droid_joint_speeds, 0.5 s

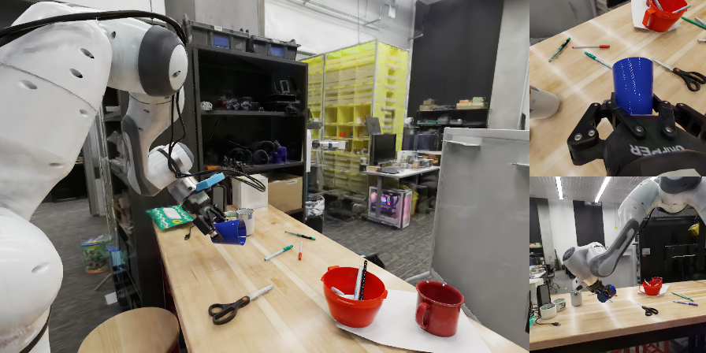R joints -1 27 32 -113 -61 110 -44, 565 141 94, 22 -62 -75, -94 -34 0, 70. Camera -54 -407 446, 82 53 -20, 54 -84 -1

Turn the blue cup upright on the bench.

[0.13, 0.22, -0.09, 0.05, -0.11, 0.04, 0.18, 0.65]
